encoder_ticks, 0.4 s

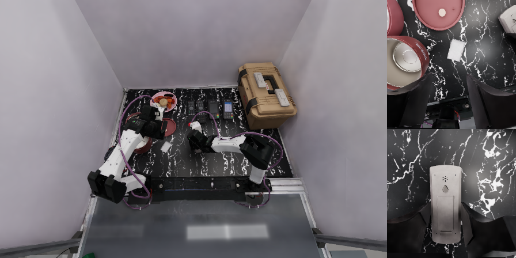R joints 58 102 56 -6 21 27, 262 17 22, 62 27 -74, 40 -92 0, 48. L joints -19 68 67 -60 -2 -2, 239 227 181, 48 -12 -87, -26 -96 -1, 60. Camera -179 32 952, 50 0 -86, -1 -100 0
2704,3213,2683,1985,2292,2359,48,1831,2823,2812,1366,2021,2021,60

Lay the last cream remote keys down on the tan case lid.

2685,3137,2754,1821,2285,2354,4,1831,2823,2812,1366,2021,2021,60
